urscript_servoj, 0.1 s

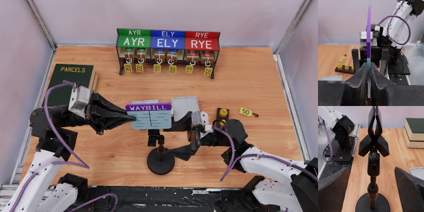R joints 41 67 18 58 -50 9, 144 -5 221, -3 100 9, 100 3 0, 73. L joints -15 44 38 40 70 -33, 140 97 391, 3 -98 20, -100 -3 -1, 4. Camera -164 16 965, 50 1 -86, 2 -100 0
servoj([0.7173, 1.1614, 0.3201, 1.0063, -0.8739, 0.1495]) # right
rq_move(51) # right
servoj([-0.2684, 0.7624, 0.6713, 0.6944, 1.2275, -0.5685]) # left
rq_move(245) # left

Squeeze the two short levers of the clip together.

servoj([0.7109, 1.1821, 0.3498, 0.9967, -0.8878, 0.1538]) # right
rq_move(48) # right
servoj([-0.2441, 0.7833, 0.7464, 0.6771, 1.2352, -0.6199]) # left
rq_move(255) # left
